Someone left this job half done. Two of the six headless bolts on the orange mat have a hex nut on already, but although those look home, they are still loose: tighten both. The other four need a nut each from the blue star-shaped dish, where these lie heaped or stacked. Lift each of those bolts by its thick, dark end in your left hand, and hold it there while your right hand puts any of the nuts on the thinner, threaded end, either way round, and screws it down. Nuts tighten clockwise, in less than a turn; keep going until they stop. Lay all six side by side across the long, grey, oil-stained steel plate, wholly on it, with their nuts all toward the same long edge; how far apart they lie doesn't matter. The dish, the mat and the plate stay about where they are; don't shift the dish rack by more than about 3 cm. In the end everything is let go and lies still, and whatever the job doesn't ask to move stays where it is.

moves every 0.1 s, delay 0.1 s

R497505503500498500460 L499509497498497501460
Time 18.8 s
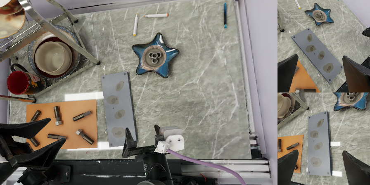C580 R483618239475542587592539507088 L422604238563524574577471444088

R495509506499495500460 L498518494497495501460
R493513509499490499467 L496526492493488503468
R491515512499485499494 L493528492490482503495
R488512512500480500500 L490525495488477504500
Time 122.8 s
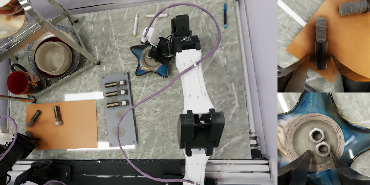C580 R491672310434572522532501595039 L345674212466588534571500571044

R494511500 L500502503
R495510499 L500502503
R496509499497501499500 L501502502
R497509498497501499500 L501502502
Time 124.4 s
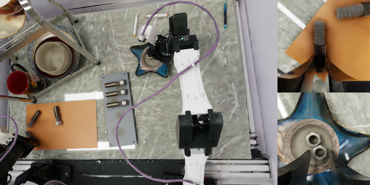C580 R489670312435572525533498594039 L345674213465587536571499571020

R501508497 L502503499
R501506498 L502502499
R501502499 L502503499
L501503499
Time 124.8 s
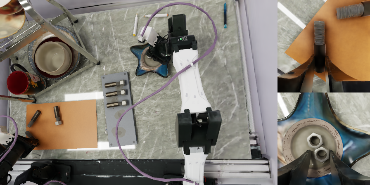C580 R489672311435573523533501594039 L345674213465587536571499571020

R501498501 L501503499
R501498501 L501502499
R501498501 L502502499
R501498501 L502503499
R501498501 L502503499
R501498501 L502503499
R501498501 L502502499
L502503499
L501502499
R501499500501500500461 L497490505506499503490
R501499500501500500461 L493477511513499508490
R500499500501500500474 L497463511513501507490
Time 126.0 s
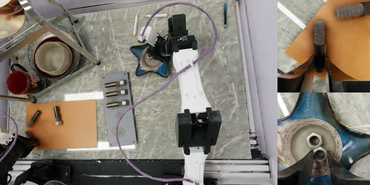C580 R489672311435573523533500594026 L345674213465586537571499571020

R500499500501499500476 L499451510511501505490
R500499500501499500476 L503450507505502502490
R500499500501499500476 L516453510505509499490
L529461512507515497490
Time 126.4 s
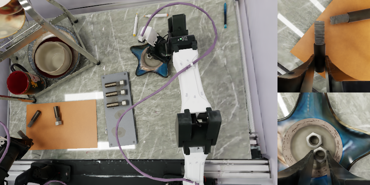C580 R489672311435573523533501594025 L345664216461580545572497569020

L527472509506514496490
R499490501502500501490 L529477509508516495490
R499481503504500501490 L530478512510518494490
R499469503504500501490 L536479515511523493490
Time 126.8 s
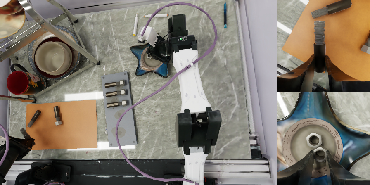C580 R489672311435573523533501594025 L352660218470580552581493558020

R499457502504500501490 L541480517513527493490
R495444496503499504490 L541483517512528493490
R491435490503499508490 L539485516512527493490
R490439486502499509490 L532489513510522494490
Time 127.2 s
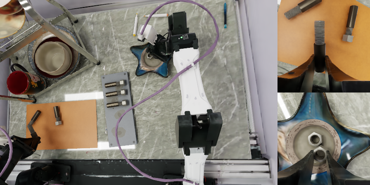C580 R489667311435572523533500594025 L362658221488577563591484538020

R484446476500499513490 L533490515511523494490
R479457467497499516490 L535488518514525494490
R482473470496499514490 L529485518513521495490
R479473473498499516490 L532484519515522494490
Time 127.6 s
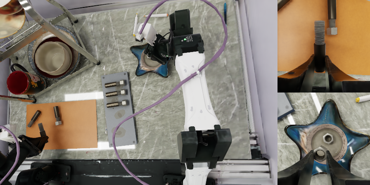C580 R487655304429568521532504595025 L371660222505575566596478519020

R477471475500500518490 L535483520516524494490
R473471466499499521490 L541484521517528493490
R471467465500499522490 L544484520517530492490
R475467479503499518490 L534481519515523493490
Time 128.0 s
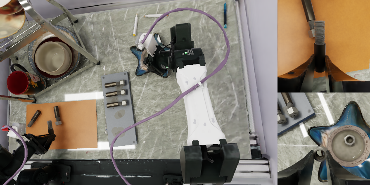C580 R483653292422560518532514594025 L379661225521570568596473498020

R474469479503499519490 L534480519515523492490
R471472476502498519490 L536479520516524492490
R474478476501498517490 L532480518515522493490
R473474474501497518490 L537481517516525492490
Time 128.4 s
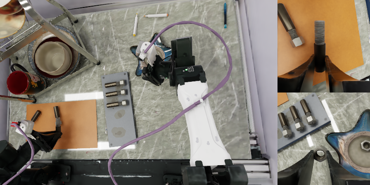C580 R479650283415549518531520593025 L387662228537566566593468479020

R472471475502497519490 L539479518518526491490
R472473470501497520490 L545479519519530489490
R472472469501497520490 L549478519519532489490
R473471474502497519490 L549476520520533488490
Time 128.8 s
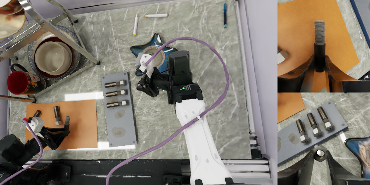C580 R473648273409538517528527592025 L395663230553561559585465460020

R475472477502497517490 L550473521522533487490
R477473480502497516490 L550472521523533486490
R479476481502497515490 L551469521524534485490
R480478481502497514490 L551468521524534485490
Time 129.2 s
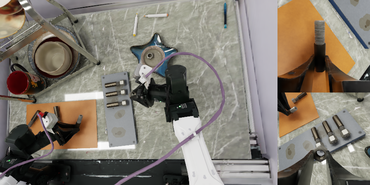C580 R468645264405526516525532591025 L406667232570555546569462439020

R481478482502497513490 L552465523525534484490
R481478482502497513490 L553461526526535483490
R481479482503497512490 L553461525526535482490
R479482481503497511490 L552463522524535482490
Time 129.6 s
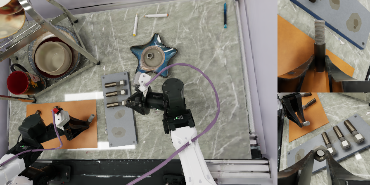C580 R464644258403517515521537590025 L418668236584546529548463421020

R478484481503498510490 L549466518522533483490
R482484487504498508490 L539468512518527485490
R485487494504500506490 L534470510516522487490
R488489500504501504490 L530472507513518488490
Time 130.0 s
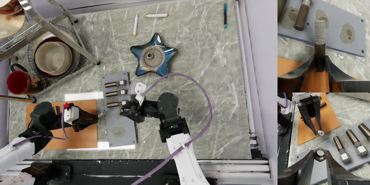C580 R459643250401509512515540591025 L429666241592536513525469408020

R489494501503502502490 L529475507511516489490
R490498501 L527476507510514490490
R491500501 L524476507509513491490
R493500502 L521475507509511491490
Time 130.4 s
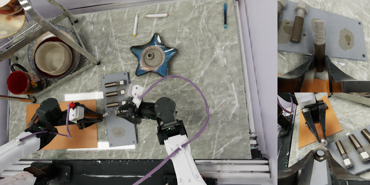C580 R456641249401507512514537592025 L434666242594534507517472405020

R493502502 L520475507509510491490
R493503503 L519477505507509491490
R493504503 L519478505507509492490
R493505503 L519477506507508492490
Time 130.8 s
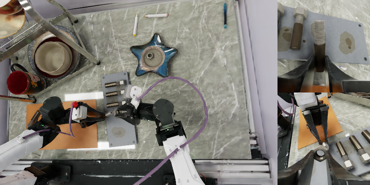C580 R455641249401507512514536592025 L437666243594533504514474404020

R494506503 L516476507506507492490
R496505503 L513476507506507492490
R497505504 L511477507505506492490
R497504504 L511477506505506492490
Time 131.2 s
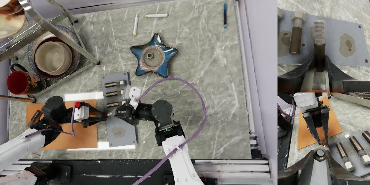C580 R454642249401507512514536592025 L439666243595532503512475404020

R497504504 L510477505505506492490
R497503503 L510477505505506493490
R497501502 L509479504504506493490
R499499502 L506484501503505495490
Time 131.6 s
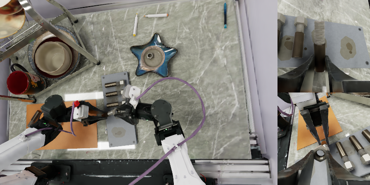C580 R454643249401507513515537591025 L440663245595530503510478403020

R499498501 L503491497501504497490
R500499501 L501497496
L500498498
hold
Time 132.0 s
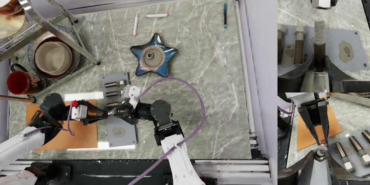C580 R453643249401507514515537591025 L441660245597526499505479402020

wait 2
R508499499
R517498498
R518490501501499501490
R516484502
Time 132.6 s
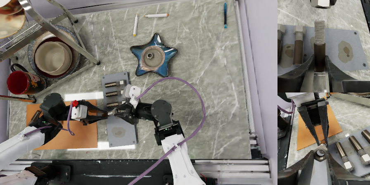C580 R455643250401507514516538591025 L441660245597526499505478402020

R510483499
R500487497501497500490
R496492497502497500490 L499498501
R493499496
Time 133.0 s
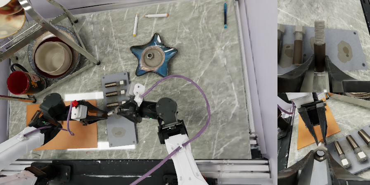C580 R457641251401506514515538591025 L441660244597526499505478403020

R493501497
R492502497 L499499502
R493504499
R494505500
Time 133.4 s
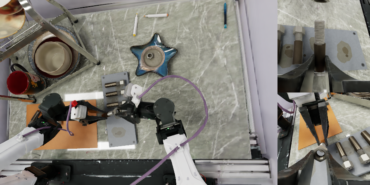C580 R455641250401506512514538592025 L441659244597526499505478403020

R493506500
R495504500
R497502500
hold
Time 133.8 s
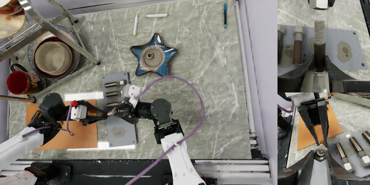C580 R453643250401506512513537592025 L441659244597526499504478403020

hold
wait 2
R498503499499499500490
R496505498498498500490
R495508498497497500490
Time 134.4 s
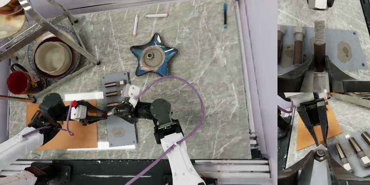C580 R453643250401506512514537592025 L441659244597526499504479402020

R494508498496496500490
R495504499498496500490
R497499500499497501490
R498496499500497501490
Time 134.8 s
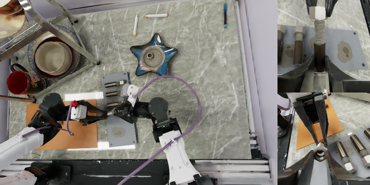C580 R452646250401507511513540591025 L441659244597526499505479402020

R497497498
R496499498
R495500498
R495501498
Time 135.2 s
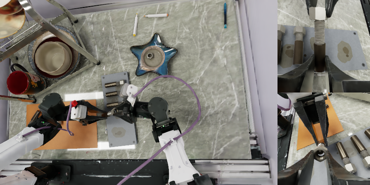C580 R451646249401507510512540591025 L441659245596526499505479402020

R496499499
R497499499
R498499499
hold
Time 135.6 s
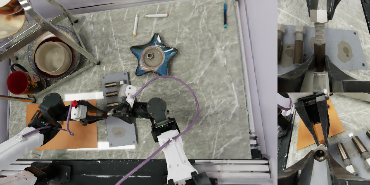C580 R451646249401507509511540591025 L441660245596527499505478402020

hold
R498501500499499501490
R497504500499498502490
R496505499499498502490
R495505499
R496504499
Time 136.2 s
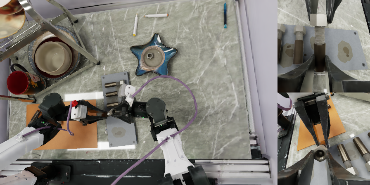C580 R449647249400505508510540591025 L441660245596527499505478403020

R495505498
R495504498 L501498499
R496504498 L501498499
R496504497 L501498499
